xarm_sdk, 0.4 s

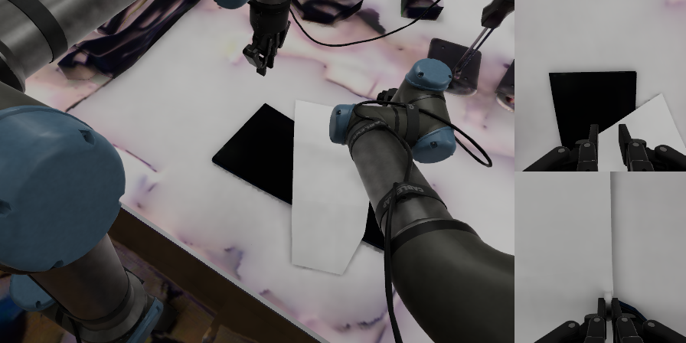R 662 -93 58, 1 0 -100, 34 -94 0, 9. L 589 221 276, 0 0 -100, 100 -8 0, 25. Camera 102 -45 822, 41 22 -89, 53 -84 3
right.set_servo_cartesian([662.3, -93.3, 57.7, 180.0, -0.3, 19.8])
right.set_gripper_position(86)
left.set_servo_cartesian([589.0, 221.1, 276.1, -179.8, -0.2, 85.5])
left.set_gripper_position(241)

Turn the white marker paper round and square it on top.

right.set_servo_cartesian([680.0, -3.9, 55.0, 180.1, -0.1, 57.8])
right.set_gripper_position(0)
left.set_servo_cartesian([589.0, 221.0, 275.9, -179.7, -0.2, 85.6])
left.set_gripper_position(238)
